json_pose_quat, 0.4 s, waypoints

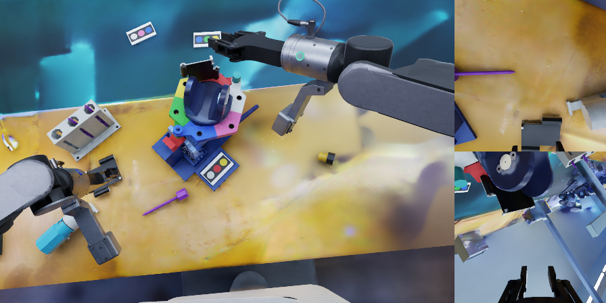R 498 -4 299, 54 75 -39, -53 66 53, 29. L 310 299 83, 19 5 -98, -39 92 -3, 55. Camera 151 -13 854, 25 3 -97, -9 -99 -6
{"right": {"position": [0.498, -0.004, 0.299], "rotation": [0.392, -0.139, 0.822, 0.389], "gripper": 0.029}, "left": {"position": [0.310, 0.299, 0.083], "rotation": [0.100, -0.197, 0.975, 0.004], "gripper": 0.055}}

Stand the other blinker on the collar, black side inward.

{"right": {"gripper": 0.028}, "left": {"position": [0.286, 0.322, 0.066], "rotation": [0.107, -0.147, 0.983, 0.031]}}
